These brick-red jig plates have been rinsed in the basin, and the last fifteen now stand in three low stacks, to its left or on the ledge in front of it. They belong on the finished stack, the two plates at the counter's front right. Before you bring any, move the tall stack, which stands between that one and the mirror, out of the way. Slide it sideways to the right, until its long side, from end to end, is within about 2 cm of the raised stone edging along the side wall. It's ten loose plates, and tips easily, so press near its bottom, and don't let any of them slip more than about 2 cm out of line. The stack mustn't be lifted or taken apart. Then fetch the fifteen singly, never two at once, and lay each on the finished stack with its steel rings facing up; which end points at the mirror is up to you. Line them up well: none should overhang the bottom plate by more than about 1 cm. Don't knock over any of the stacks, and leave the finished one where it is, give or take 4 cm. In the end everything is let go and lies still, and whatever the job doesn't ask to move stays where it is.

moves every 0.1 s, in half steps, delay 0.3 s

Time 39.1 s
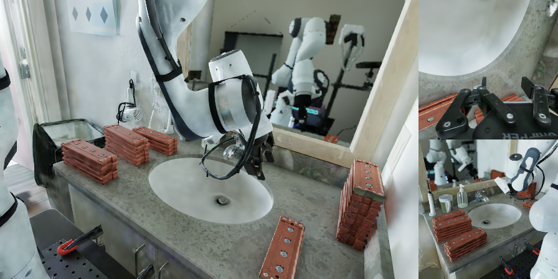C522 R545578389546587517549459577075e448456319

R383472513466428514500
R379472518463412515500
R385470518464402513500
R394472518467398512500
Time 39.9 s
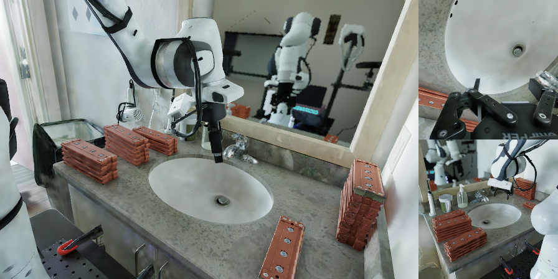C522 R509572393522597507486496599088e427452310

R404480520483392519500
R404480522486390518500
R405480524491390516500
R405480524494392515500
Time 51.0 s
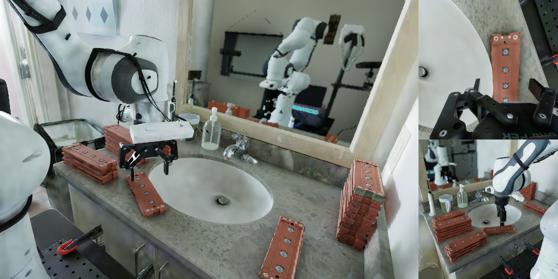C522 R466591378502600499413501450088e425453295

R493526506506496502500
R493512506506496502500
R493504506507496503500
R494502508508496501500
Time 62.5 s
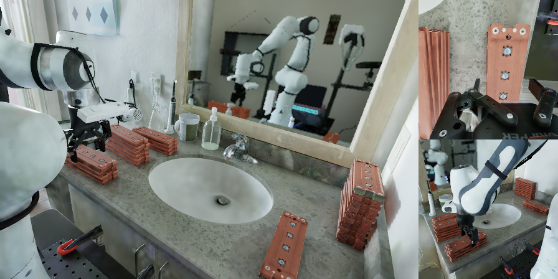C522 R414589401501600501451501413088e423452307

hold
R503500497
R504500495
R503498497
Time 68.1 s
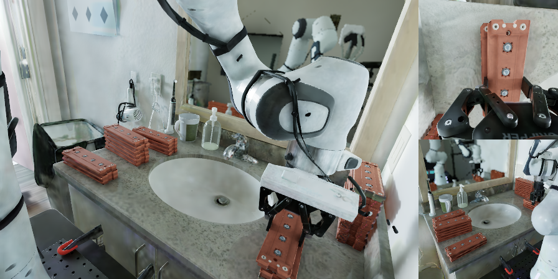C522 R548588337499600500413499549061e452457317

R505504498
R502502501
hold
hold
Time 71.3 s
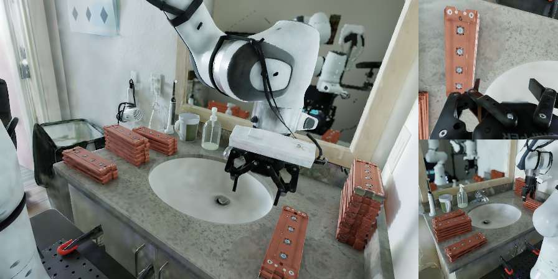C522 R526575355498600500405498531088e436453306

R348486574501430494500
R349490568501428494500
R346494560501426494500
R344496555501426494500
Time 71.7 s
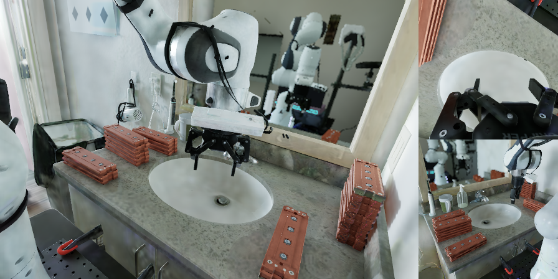C522 R503573371497600500400497500088e428452299

R341500547502428494500
R338504542502428494500
R336508536503428497500
R333512533503430497500
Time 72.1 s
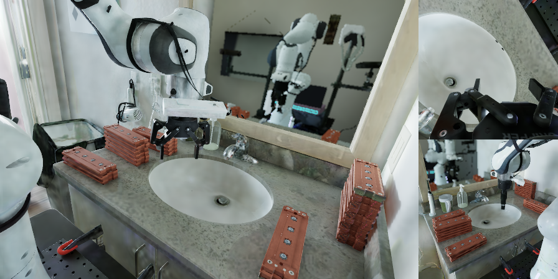C522 R480573383499600499407498463088e424453294

R336518532505432498500
R338522533505436498500
R343532537507446499500
R346540540507454499500
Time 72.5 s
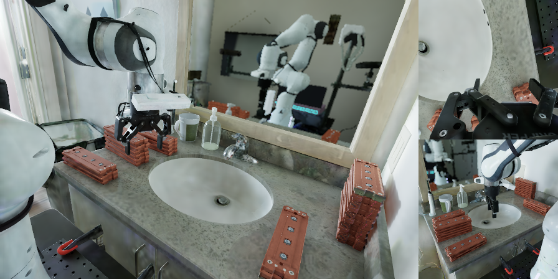C522 R454575390499600497427497432088e423453291

R362552543505468498500
R375562547503478497500
R405570544503490497500
R425572542
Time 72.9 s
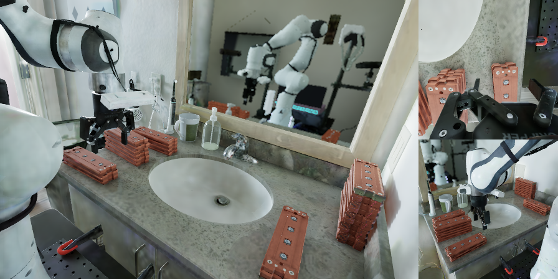C522 R428579395499600499447499415088e424453294

R452564536
R472554529
R485534524
R492518518
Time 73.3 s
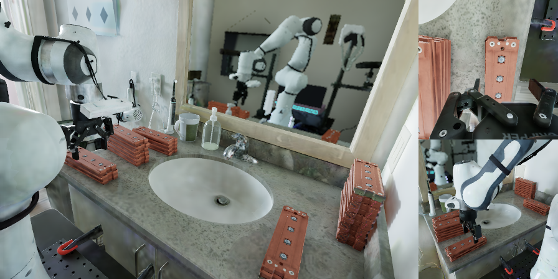C522 R416588399501600499452499412088e424452304

R493506517
R494500515504504500500
R494498513504504500500
R495500511504504500500
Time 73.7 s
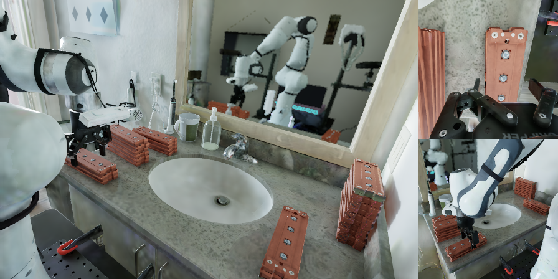C522 R414593400500600498452498412088e423452311

R496500509
R498502506
hold
hold
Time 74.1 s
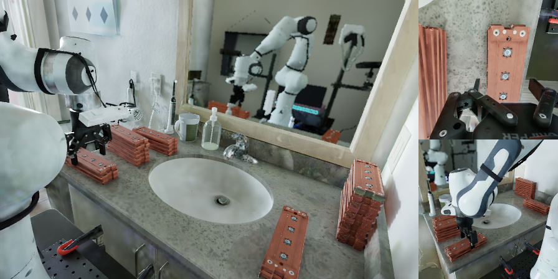C522 R414593401500600499451500413088e423452312

R504500500
hold
hold
hold
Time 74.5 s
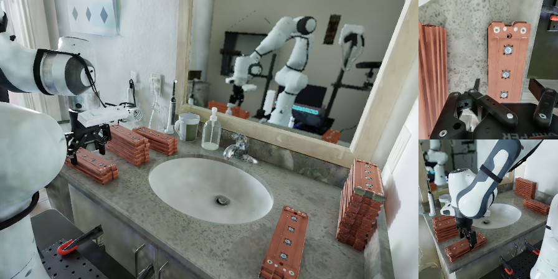C522 R414593402500600500450500413088e423452312

hold
R500500500500500500460
R501500498500500500460
R501500498500500500460
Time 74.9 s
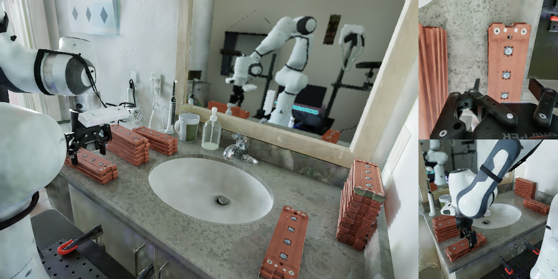C522 R414593402500600500450500413088e423452312

R501500498500500500460
R501500498500500500460
R500500500500498500460
R500500500500498500460
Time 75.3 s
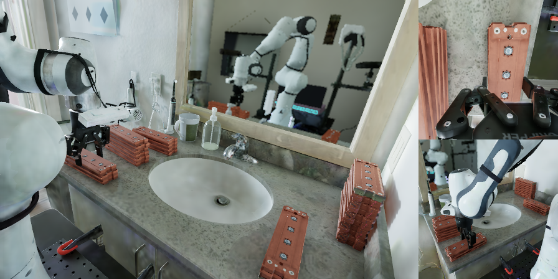C522 R414593402500600500450500413061e423452312

R500500500500498500460
hold
hold
hold
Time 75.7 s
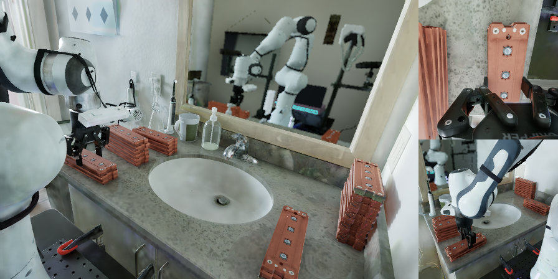C522 R414593402500600500450500413061e423452312

hold
R506486496
R511474494
R537454481500500500490
R564436467
R604424445500510500490
R634422427503518499490
R654430410503532499490
R661438399503540497490
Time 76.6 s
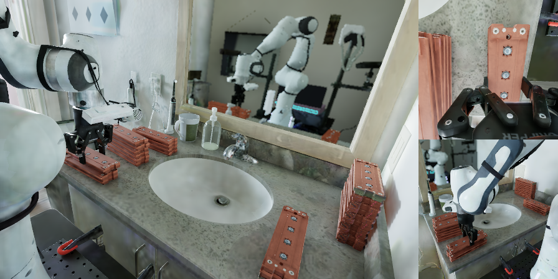C522 R420588400500600499449499414061e423452306

R662448398502552496490
R660456397502562496490
R658464400501570498490
R656468401499574497490
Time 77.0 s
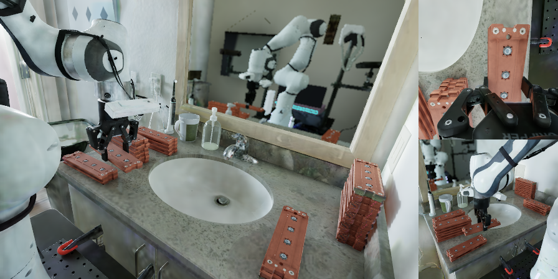C522 R444580390499600500433499426061e422454291

R655474403499576497490
R656478406497578497490
R657480409496578498490
R662480413496578498490
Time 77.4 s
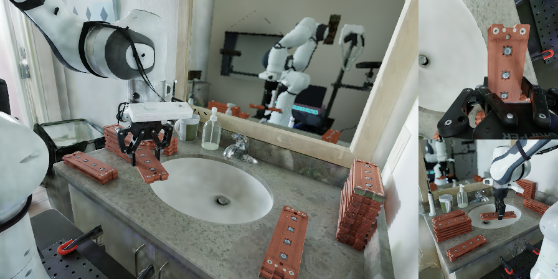C522 R469576376499600502411500454061e417456284

R665486414494578499490
R669494416493578501490
R673502417491576501490
R676508419491574501490
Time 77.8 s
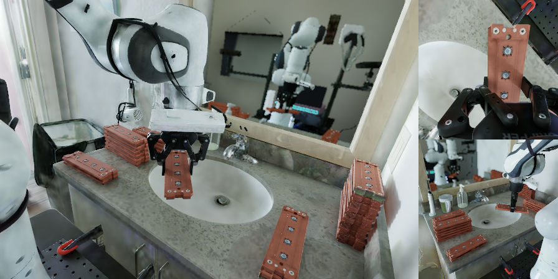C522 R492573363500600504400500492061e416455286

R680516421491566501490
R682522421491558501490
R672530428493544501490
R663536435495532502490
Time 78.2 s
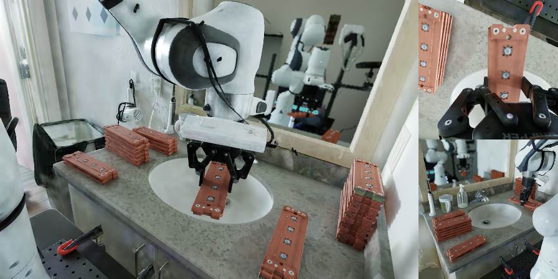C522 R516573350501600503404500528061e424453295

R638542448495518502490
R618548457496508500490
R584548471
R558544481
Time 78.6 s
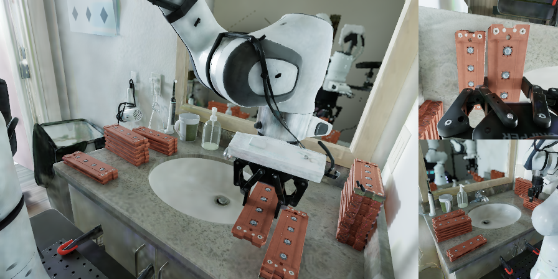C522 R538577339500600502411500546061e438453306

R537526490
R524510495
R519496497
R515494496
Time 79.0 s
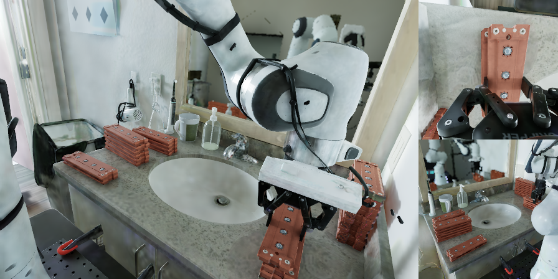C522 R547585336500600500412500547061e448456314

R513496495
R512494497
R511496496
R507496499
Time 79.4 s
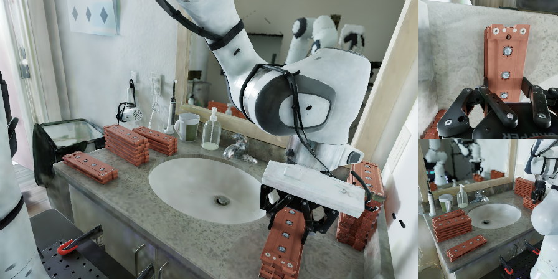C522 R548585336500600500411500547061e450456315

hold
hold
hold
R497500503
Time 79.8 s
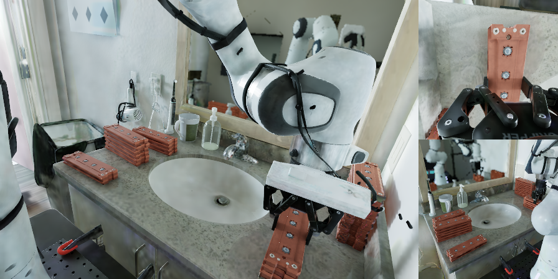C522 R550585335501600500412501547061e450456315

R497500503499500502514
R497500501499500502513
R498500499499500502513
R496500498499502502507
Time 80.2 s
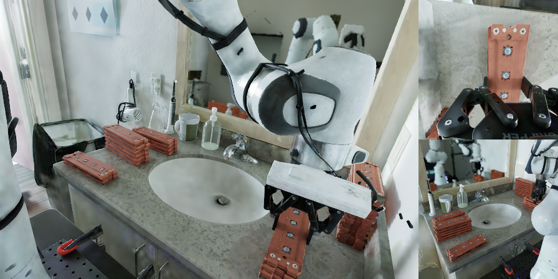C522 R550585335501600500411501547061e450456315

R494502498
R494504499
R496502500
R496502500
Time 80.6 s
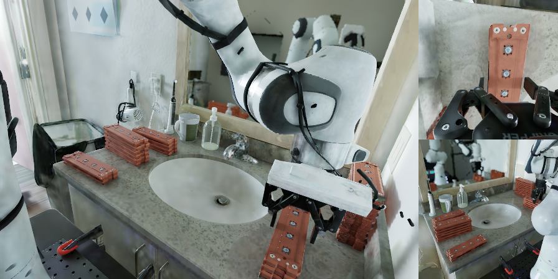C522 R550584335501600500412501547074e450456315

hold
hold
hold
R497488501500502500514
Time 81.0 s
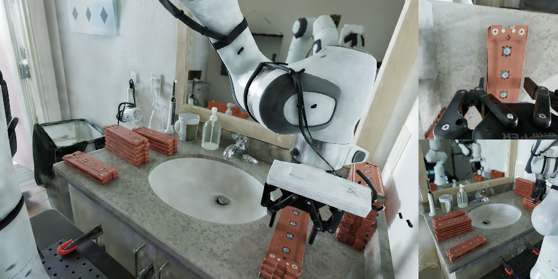C522 R549585335500600500411500547074e450456315

R492476503500500500514
R470456515500500500511
R447438527
R410430548499492497500
R379430563500484496500
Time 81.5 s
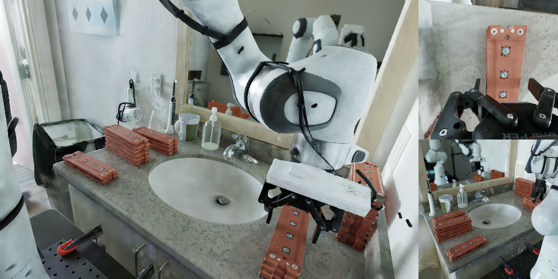C522 R549584336499600500412499547088e449456314

R352444580502472496500
R338454587502464496500
R338468589502452494500
R341476586501442494500
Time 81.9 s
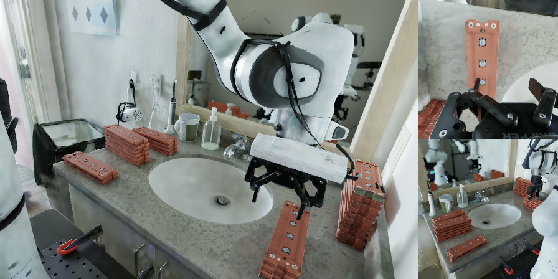C522 R537575346498600499409499542088e440454308

R344486583501436494500
R346492580501430494500
R348496574501426494500
R348500570501424494500
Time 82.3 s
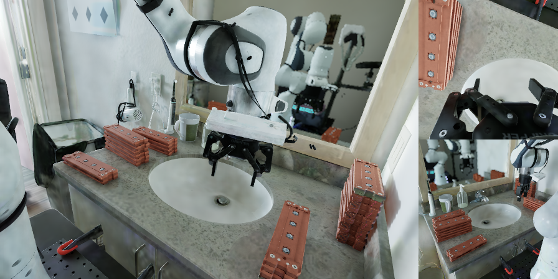C522 R514572363498600500402498518088e429452300

R346504560501424494500
R344508555502424494500
R341512547502424494500
R338516543504426495500
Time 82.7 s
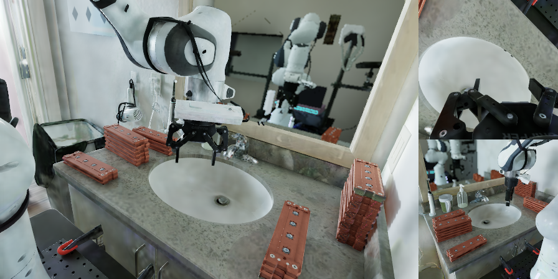C522 R491572377498600499402498482088e425453295

R335520540505426498500
R336524536505426498500
R341530536508430497500
R343534537508432497500
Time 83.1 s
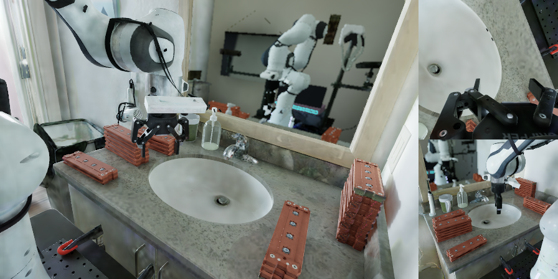C522 R466575386499600497415498448088e423453292

R344542538507442499500
R349550542507450499500
R365562544504464500500
R377572547504474500500
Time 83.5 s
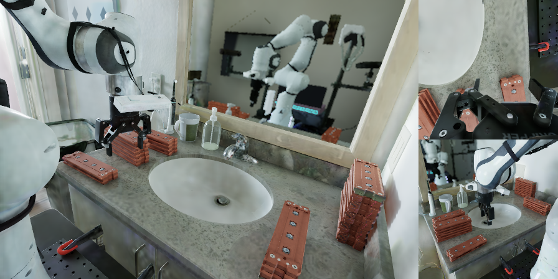C522 R440579392500600498436498423088e424453293

R408578543503486499500
R427578543503494499500
R455568535
R472558529
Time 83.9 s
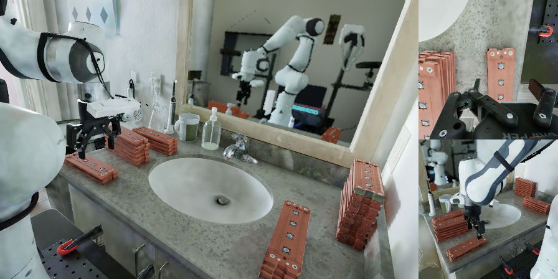C522 R420587397500600500450500414088e424452302

R484538522
R491520516
R494506513
R495500511
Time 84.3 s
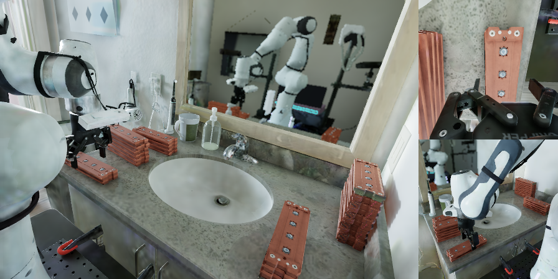C522 R414596400500600498450499413088e423452313

R495498511
R496498509
R498500506
hold
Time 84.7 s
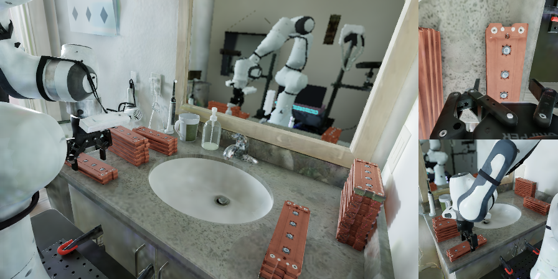C522 R414597401500600499450499413088e423452316

R504502500
R505502498
R504502495
R504502495
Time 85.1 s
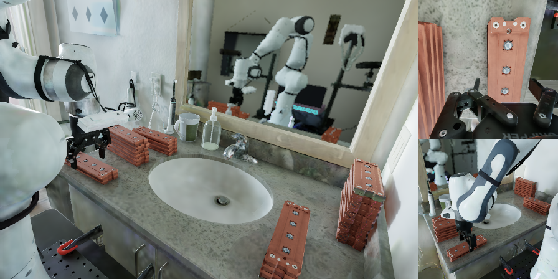C522 R413596402500600501450500413088e423452316

R502502496
hold
hold
hold
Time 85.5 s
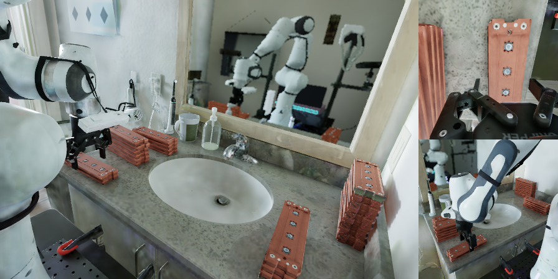C522 R413597402500600500450500414088e423452316

hold
R502500501500500500460
R502500501500500500460
R502500501500500500460
R500500500500500500460
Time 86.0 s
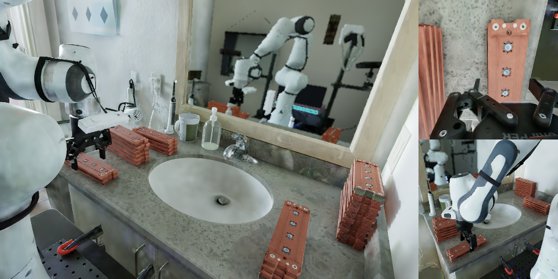C522 R413597402500600501450500413085e423452316

R500500500500500500460
R502498501500500500460
R502498501500500500460
R502498501500500500460
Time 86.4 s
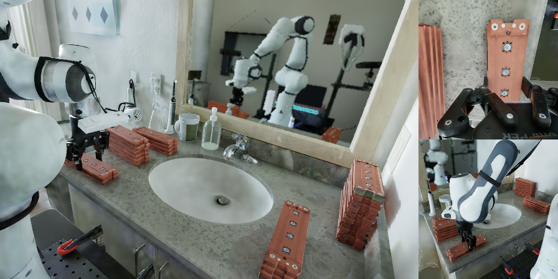C522 R413597402500600500450500413061e423452316

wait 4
R507486499
R511472496
R538452482
R562434468
R601422448500508500490
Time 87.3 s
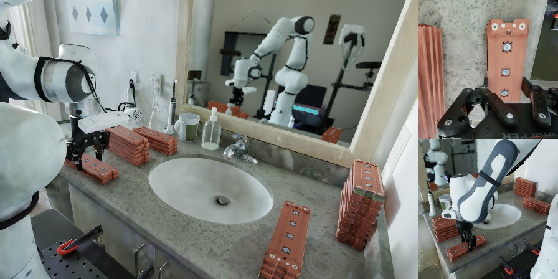C522 R414597402500600501450501414061e423452314

R627416428500514500490
R646422415501528498490
R651428406501538498490
R650438404502550501490
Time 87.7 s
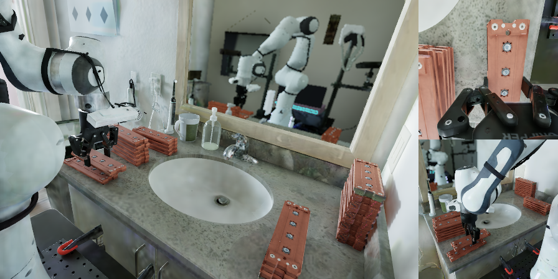C522 R426589398500600500445500417061e423452305

R650446405502560501490
R649454407502568501490
R648458409500572500490
R648464414498574499490
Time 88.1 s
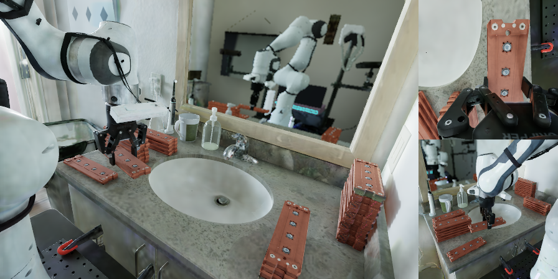C522 R451581386500600500426500433061e421454289

R647466415498574499490
R652468420497576501490
R655468423497576501490
R661474424495576502490
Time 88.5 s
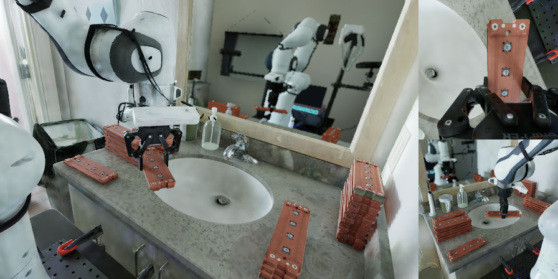C522 R476576373501600502406501466061e417456284

R665482425494576504490
R667490426493574506490
R671496427491572505490
R673502431491564505490
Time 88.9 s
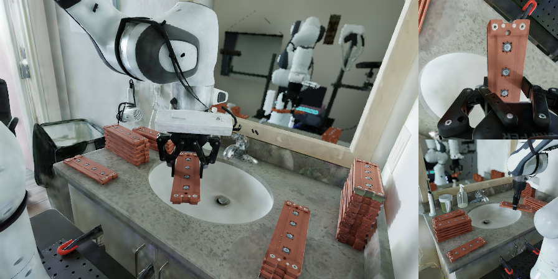C522 R499572360502600504400502505061e417455288

R677508432493554506490
R669518440494540504490
R662526448496528505490
R638536462497516503490
